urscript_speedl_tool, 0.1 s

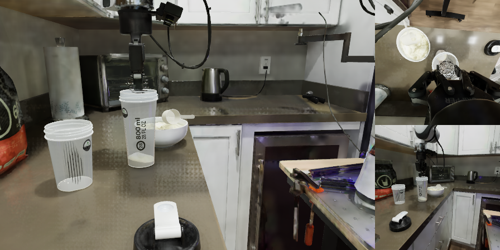R -117 67 646, 0 100 0, 14 0 -99, 51. Camera 270, 0 25 97, 100 0 0

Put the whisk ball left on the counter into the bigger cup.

speedl(in_tool([0.000, 0.000, 0.000, 0.00, 0.00, 0.00]), a=5)
rq_move(208)
